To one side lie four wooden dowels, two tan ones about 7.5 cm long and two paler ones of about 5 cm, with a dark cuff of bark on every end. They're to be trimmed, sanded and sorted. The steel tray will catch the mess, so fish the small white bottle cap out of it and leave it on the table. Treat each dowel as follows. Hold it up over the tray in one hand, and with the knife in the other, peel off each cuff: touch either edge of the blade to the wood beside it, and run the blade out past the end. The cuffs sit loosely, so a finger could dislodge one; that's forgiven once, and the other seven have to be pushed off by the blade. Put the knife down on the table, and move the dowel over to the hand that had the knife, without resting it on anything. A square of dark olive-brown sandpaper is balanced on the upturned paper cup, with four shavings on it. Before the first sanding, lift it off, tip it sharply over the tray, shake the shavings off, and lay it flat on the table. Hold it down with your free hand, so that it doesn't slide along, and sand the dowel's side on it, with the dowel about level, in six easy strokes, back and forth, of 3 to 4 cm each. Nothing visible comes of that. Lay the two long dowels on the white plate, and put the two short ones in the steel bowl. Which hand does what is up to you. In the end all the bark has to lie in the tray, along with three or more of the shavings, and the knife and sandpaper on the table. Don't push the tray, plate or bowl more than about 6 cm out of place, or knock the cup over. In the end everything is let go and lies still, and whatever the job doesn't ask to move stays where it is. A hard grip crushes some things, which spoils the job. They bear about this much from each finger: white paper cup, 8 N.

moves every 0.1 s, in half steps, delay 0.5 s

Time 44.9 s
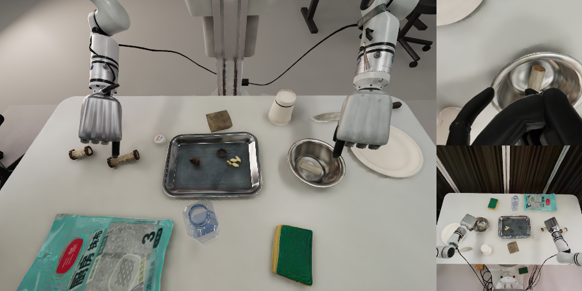C558 R423603315500600500533500406041e413503381 L568599313476597509466500406034e594494373

L595508584500472500506
L589508578500474500506
L585506575500476498505
L571504561498480500505
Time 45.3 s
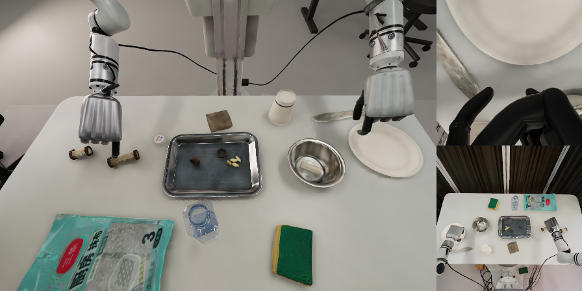C558 R423603315500600500533500406041e413503381 L589601331474597504486501401036e605495381

L560504554498482500505
L548504540500486498505
L537502533500490498505
L523500515500494500505e511500520
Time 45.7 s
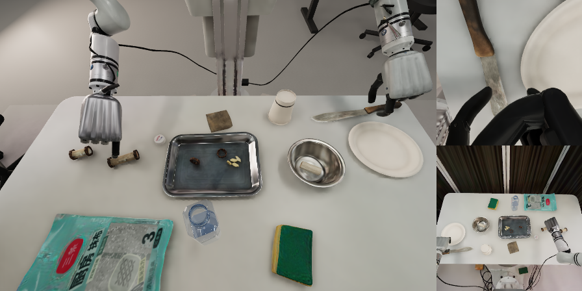C558 R423603315500600500533500406041e413503381 L608603347474597499505501400038e613498391

L508500506500498500505
hold
hold
hold
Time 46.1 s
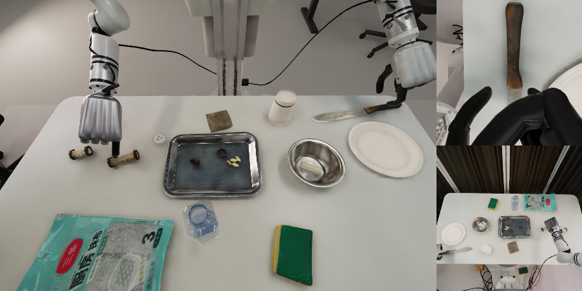C558 R423603315500600500533500406041e413503381 L619604357475597496517501401039e616499398

hold
R512514492 L487512486
R521526481 L475526475
R525544485 L469546475
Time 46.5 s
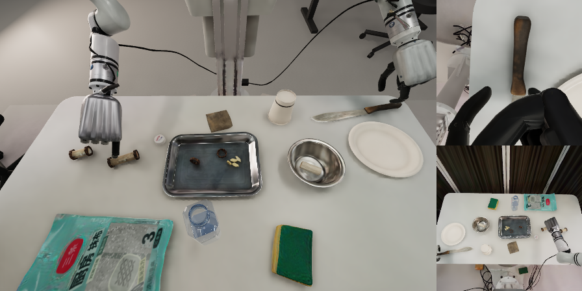C558 R423603315500600500533500406041e413504381 L621604359475597496519501402040e617500400

R518552491 L475556485
R510546502 L486550495500500502482
R504538508 L492540500500500500482
R500522506500500500461 L496522504502500500467
R500510506502500500461 L494510502502500502476
R500504502502500500484 L496504502500500502482
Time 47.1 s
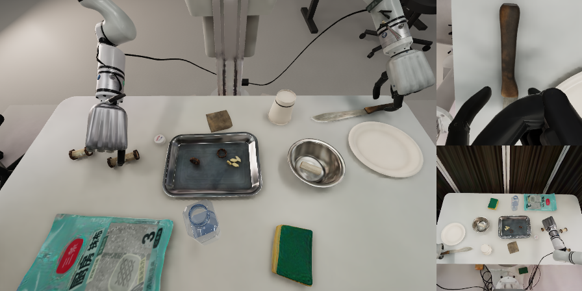C558 R426608311500600499533499406041e416509380 L617610355475597495519500402040e615505398

R498502502500500500484 L496504502502500502482
R500502502500500500484 L496504502502500502482
R500492504 L496480502
R500482504 L494456502
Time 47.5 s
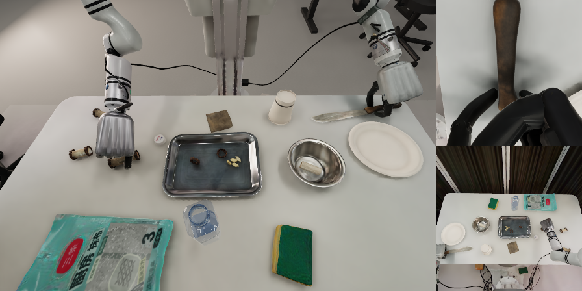C558 R427614312500600499533499406020e419515381 L616616354476597495518500402023e613511398

R506466498500498500490 L490414488494510496490
R514458495498496498490 L483386477490518494490
R536460499498492498490 L463374465486524495490
R552468502498488498490 L452372458486528495490
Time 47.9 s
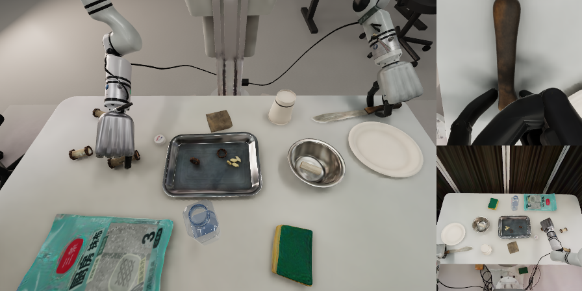C558 R427614312500600500533500406020e419514381 L616616355475597496518501402023e614510398

R568470503498484496490 L420406447486530495490
R570468503498484496490 L399438436486530493490
R574468503498482496490 L375472433486530499490
R576468505498482496490 L371488431486528501490
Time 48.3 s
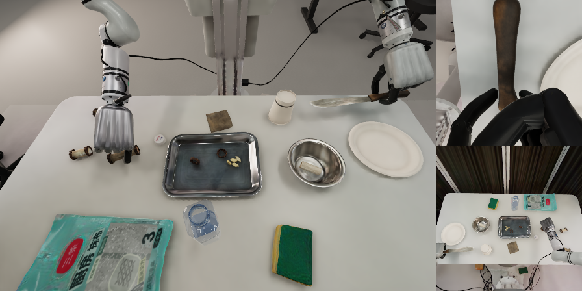C558 R429608313501600500535500406020e417509379 L611600354474597496510499400023e616498396

R576468505498482496490 L369498433488526500490
R576466505496484496490 L369496433490526498490
R574466505496484496490 L371496435490526498490
R574468507498484494490 L369498435488528498490
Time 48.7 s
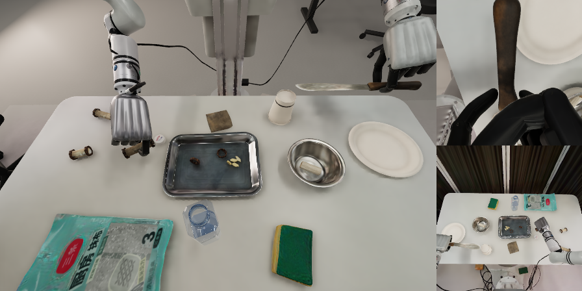C558 R443602315504600500545499411020e419504377 L593584344478597493488490401023e613488391

R570470505498484496490 L369502435488528498490
R568472503498484496490 L369506437490528498490
R562474503498486496490 L371518437490528498490
R558476506498486498490 L371528439488528496490
